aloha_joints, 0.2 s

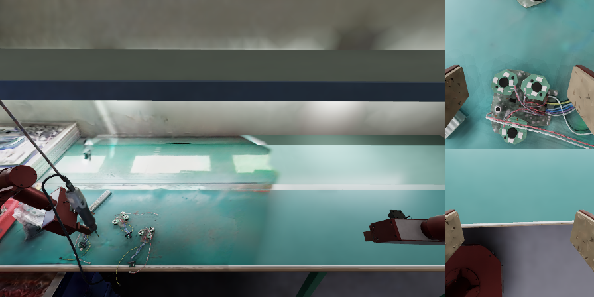R joints 136 -64 -82 -116 30 132 7, 419 -424 187, 41 -1 -91, -3 -100 0, 74. L joints 32 67 -67 -52 -54 87 63, 559 476 32, 17 -38 -91, -91 -41 0, 67. Base. Camera 124 1 708, 79 0 -61, 0 -100 0
[0.565, 1.171, -1.173, -0.901, -0.945, 1.519, 1.092, 0.90, 2.371, -1.121, -1.433, -2.026, 0.521, 2.309, 0.129, 1.00, 0.000, 0.000, 0.000]

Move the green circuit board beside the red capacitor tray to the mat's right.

[0.569, 1.185, -1.169, -0.873, -0.940, 1.493, 1.107, 0.87, 2.371, -1.121, -1.433, -2.026, 0.521, 2.309, 0.129, 1.00, 0.000, 0.000, 0.000]
